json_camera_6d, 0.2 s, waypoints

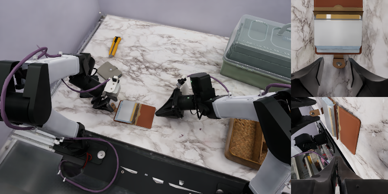R 53 57 733, -85 8 52, 47 57 68, 0. L -131 27 765, 74 49 47, -23 83 -50, 43. Camera 714, -1 -52 -85
{"right": {"position": [0.053, 0.057, 0.733], "rotation": [0.239, -0.817, 0.525, 0.466, 0.571, 0.676], "gripper": 0.000}, "left": {"position": [-0.131, 0.027, 0.765], "rotation": [0.638, -0.261, -0.724, -0.229, 0.834, -0.503], "gripper": 0.043}}

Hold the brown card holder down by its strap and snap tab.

{"right": {"position": [0.052, 0.056, 0.732], "rotation": [0.236, -0.819, 0.524, 0.474, 0.567, 0.674], "gripper": 0.000}, "left": {"position": [-0.133, 0.037, 0.769], "rotation": [0.645, -0.256, -0.720, -0.239, 0.827, -0.509], "gripper": 0.044}}
